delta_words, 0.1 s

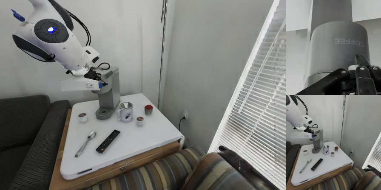R -262 225 577, -10 68 72, -99 0 -14, 0. Camera 500, 2 45 89, 100 -3 0

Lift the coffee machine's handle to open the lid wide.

R right 4 up 13 away 5 tipaway 0 open 1
